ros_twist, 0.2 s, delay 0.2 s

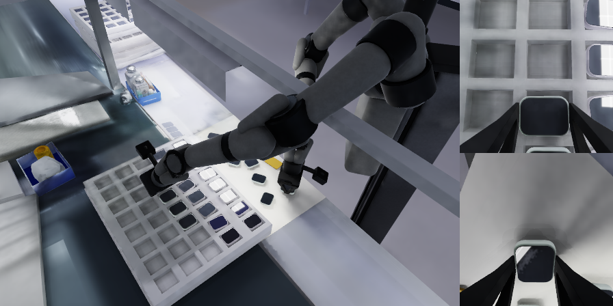R 182 106 5, 0 0 -100, 5 100 0, 36. L 564 268 83, 47 -34 -81, -57 -82 1, 47. Camera 170 806 846, 20 -67 -71, -96 -29 0

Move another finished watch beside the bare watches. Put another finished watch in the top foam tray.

right_twist: {linear: {x: 0.000, y: -0.002, z: -0.001}, angular: {x: 0.00, y: 0.00, z: 0.00}}
right_gripper: {position: 0.030}
left_twist: {linear: {x: 0.002, y: -0.001, z: 0.001}, angular: {x: 0.00, y: 0.00, z: 0.00}}
left_gripper: {position: 0.041}
